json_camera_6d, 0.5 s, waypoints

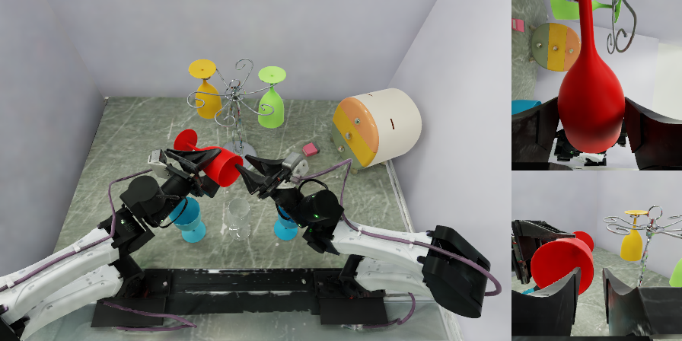R -24 -19 649, -70 -72 -2, 65 -64 41, 28. L -92 -19 662, 57 -69 45, -12 -61 -79, 79. Camera 854, 4 -52 -86
{"right": {"position": [-0.024, -0.019, 0.649], "rotation": [0.309, -0.273, -0.911, 0.648, -0.641, 0.412], "gripper": 0.028}, "left": {"position": [-0.092, -0.019, 0.662], "rotation": [-0.815, -0.392, 0.427, -0.118, -0.608, -0.785], "gripper": 0.079}}

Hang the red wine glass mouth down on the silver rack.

{"right": {"position": [0.016, 0.005, 0.633], "rotation": [0.255, -0.326, -0.910, 0.643, -0.646, 0.412], "gripper": 0.029}, "left": {"position": [-0.085, -0.020, 0.651], "rotation": [-0.809, -0.567, 0.158, 0.139, -0.445, -0.885], "gripper": 0.038}}
